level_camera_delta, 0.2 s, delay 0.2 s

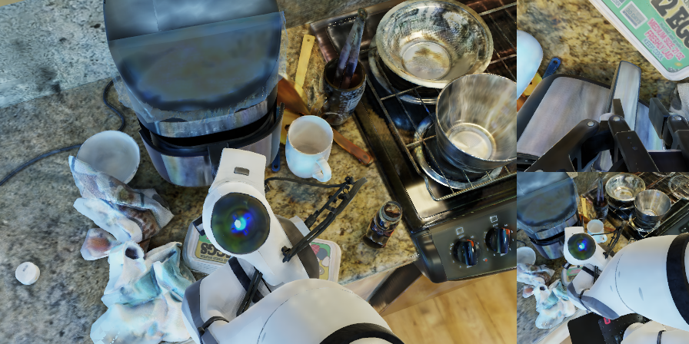R -50 907 358, -9 90 43, -83 17 -53, 30. Camera 1070, 0 91 42, 100 0 0

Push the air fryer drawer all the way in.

R497502515499500499484
